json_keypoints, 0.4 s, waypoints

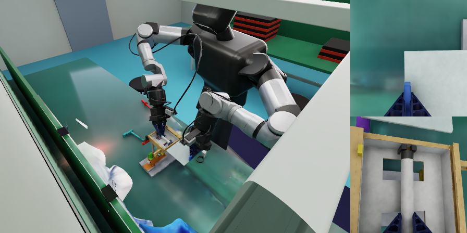R 355 0 155, 16 60 -79, 92 21 34, 13. L 313 209 182, 42 9 -90, 23 -97 1, 7. Camera 644 618 871, -39 -65 -65, -86 51 0
{"right": {"points": [336.8, -72.0, 249.9, 340.3, -3.9, 149.8, 370.6, 3.1, 161.0]}, "left": {"points": [262.8, 197.9, 290.8, 316.1, 195.7, 182.5, 310.0, 222.1, 182.3]}}

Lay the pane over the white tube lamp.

{"right": {"points": [337.4, -73.1, 249.0, 334.3, -6.9, 146.1, 378.4, 3.2, 162.5]}, "left": {"points": [263.3, 198.8, 291.0, 315.2, 199.4, 182.3, 310.8, 218.9, 182.2]}}
